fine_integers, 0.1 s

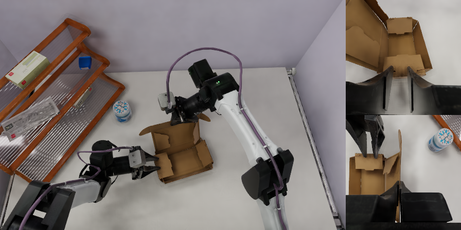R 422 -10 167, -14 77 -62, 96 26 11, 3. L 316 48 71, 17 -97 -17, -99 -17 -2, 30. Camera 58 13 918, 46 -3 -89, -4 -100 1
42165,-1012,16736,-13947,-19255,-7915,322,31608,4831,7070,14664,-12509,12511,2956

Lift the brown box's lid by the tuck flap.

42568,-999,17771,-13650,-19166,-8489,312,32087,4422,6808,14988,-12418,12404,3006
